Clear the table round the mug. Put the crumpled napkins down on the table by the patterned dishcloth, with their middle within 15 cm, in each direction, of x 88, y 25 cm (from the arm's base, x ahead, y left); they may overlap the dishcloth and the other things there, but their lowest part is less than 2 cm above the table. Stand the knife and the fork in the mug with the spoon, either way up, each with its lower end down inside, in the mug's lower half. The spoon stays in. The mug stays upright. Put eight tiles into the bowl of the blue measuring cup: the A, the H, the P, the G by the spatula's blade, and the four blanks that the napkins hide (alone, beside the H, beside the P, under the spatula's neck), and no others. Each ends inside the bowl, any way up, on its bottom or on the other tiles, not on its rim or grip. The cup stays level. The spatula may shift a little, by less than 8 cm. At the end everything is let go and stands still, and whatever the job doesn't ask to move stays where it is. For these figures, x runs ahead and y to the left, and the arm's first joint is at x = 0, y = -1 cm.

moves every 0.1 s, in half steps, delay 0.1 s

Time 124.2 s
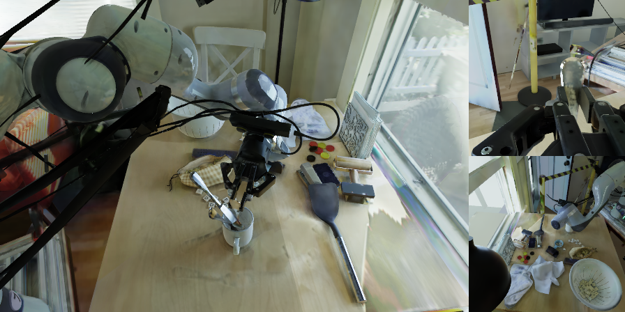C543 R501618333468523408405497532021e438547342

R508548520504504493490
R506548520504502493490
R506550520503502495490
R506544518503502495490
R507540516503504495490
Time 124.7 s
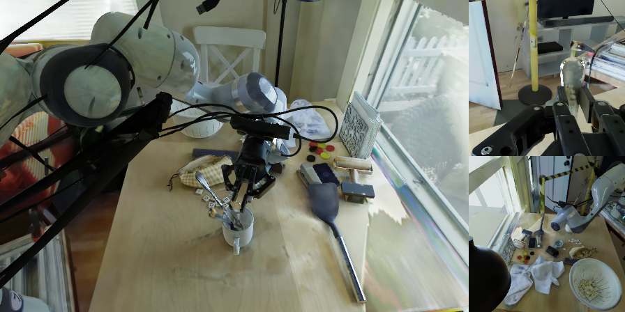C543 R501621334468523408405498532021e439550342

R505536513503504495490
R505532513503504495490
R503530513503504495490
R503528513503504495490
R504524509
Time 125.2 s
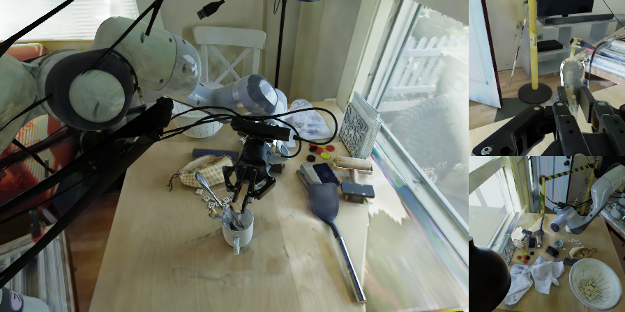C543 R501623335468524408405498532021e440551343

R503518505
R504510503
hold
hold
R502496500
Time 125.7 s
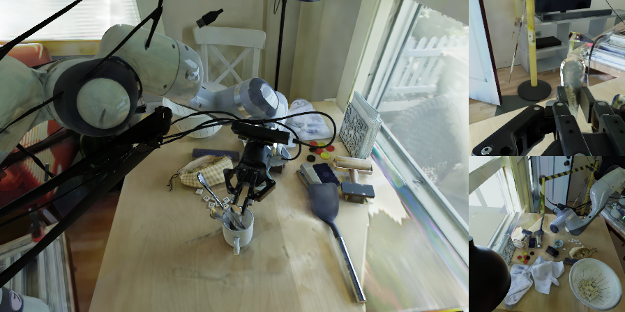C543 R502627336467525409406500534021e440555343

R502494500
R500494498
R500496498
R500496498
R500496498
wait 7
R498498500500498500523
R498498500500498500523
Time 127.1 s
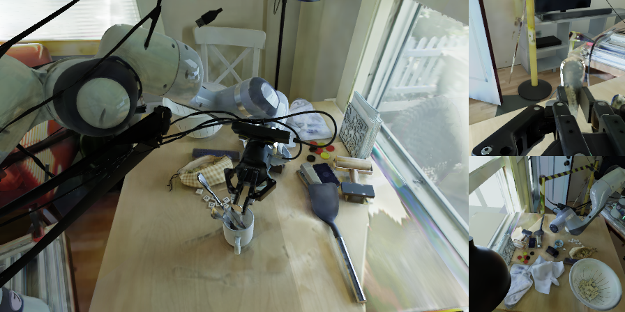C543 R502626336467525409406500534021e440555343

R498498500500500500523
R498498498500500500515
R499500496500500500505
R499502496
R499502496
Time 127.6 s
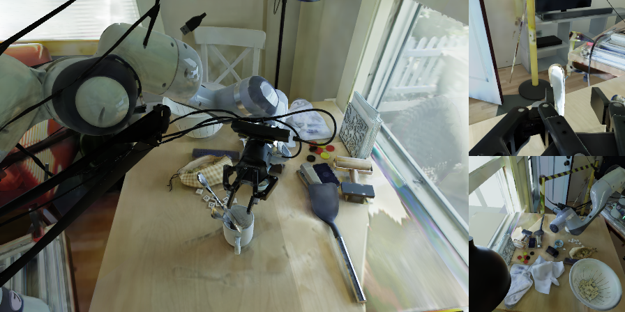C543 R502626336468526409406500534044e440554343

R499502496
hold
hold
hold
hold
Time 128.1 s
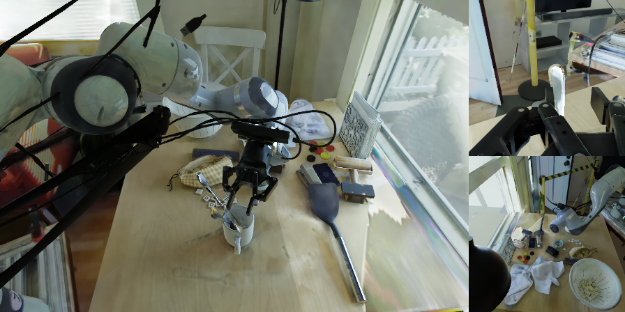C543 R502626336468525409406500534044e440554343

R501472504511500496500
R503444507522500492500
R502412509535500489500
R496388511546500485500
R490376510550502484500
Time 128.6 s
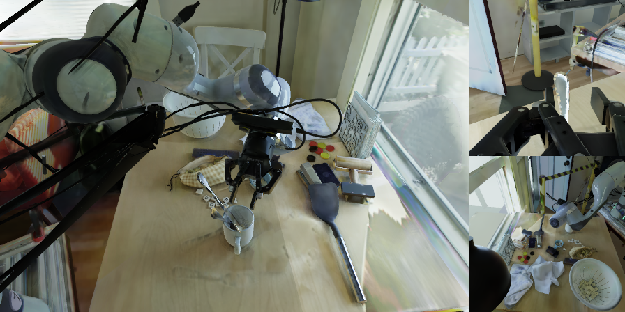C543 R504622336470532410405501533044e439547341

R482376508554502485500
R480388508550502486500
R480402506548500488500
R481442502532500492500
R485476501519500498500
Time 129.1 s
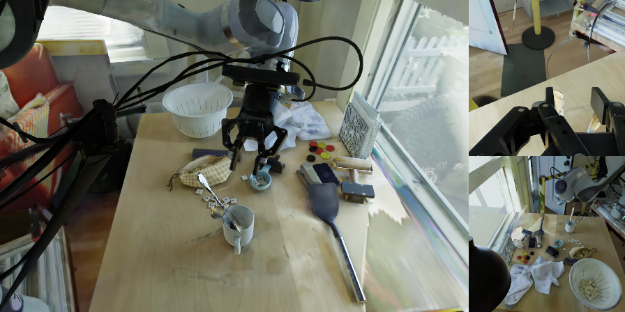C543 R505598339475561425406502533044e430520328

R489502502508500502500
R495516505
R499518506
R502512509
R505506507
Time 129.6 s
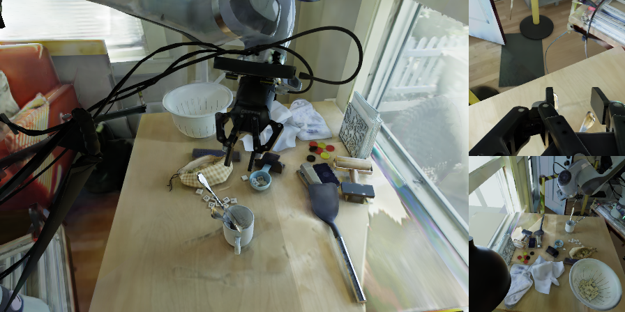C543 R502594338476567430405501533044e426513323

R507504506
R507502504
R507500504
R507498504
R505498505
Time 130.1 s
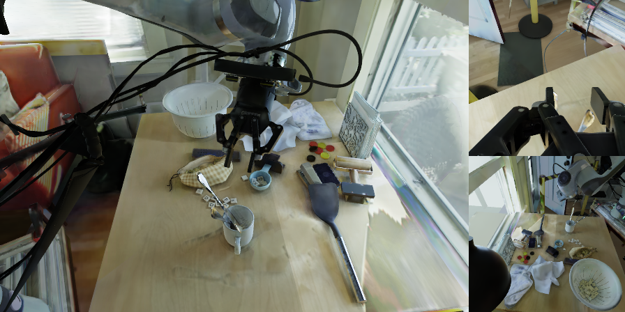C543 R502595338476567430406500533044e426514323

R504498503
hold
hold
R496496499
R496496499
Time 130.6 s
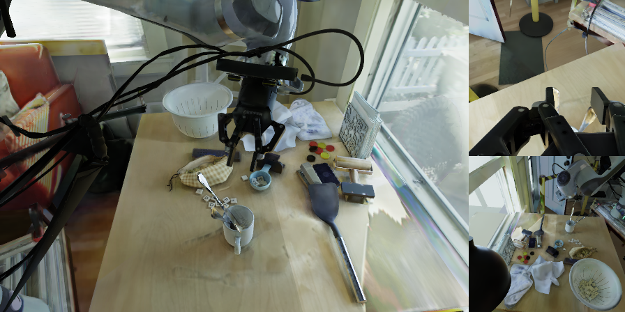C543 R503595339476568430406501533044e427514324

R496496497
R495496497
R495496497
R496498497
hold
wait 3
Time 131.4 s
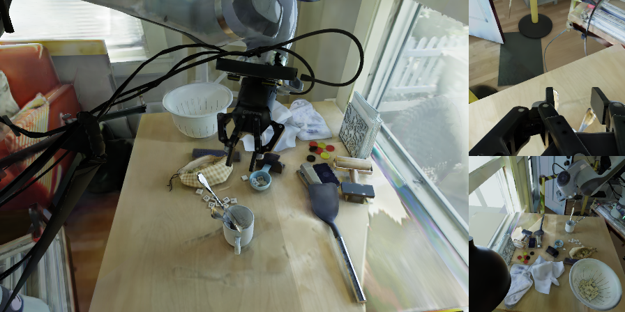C543 R503595339476567430406500533044e427514324

hold
hold
hold
hold
hold
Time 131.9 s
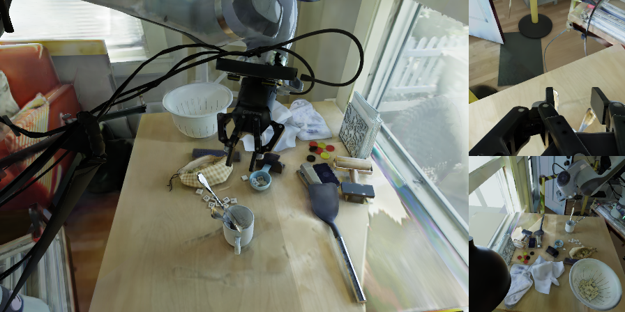C543 R503595339476567430406500533044e427514324

hold
hold
hold
hold
hold
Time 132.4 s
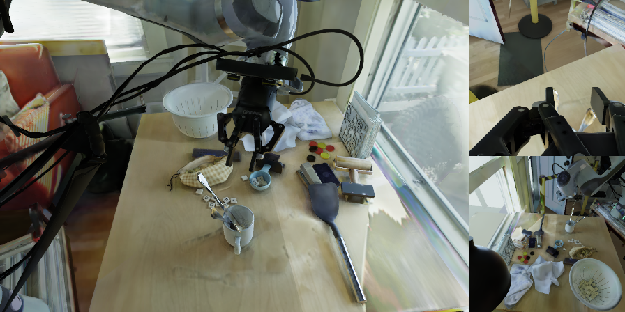C543 R503595339476567430406500533044e427514324

done
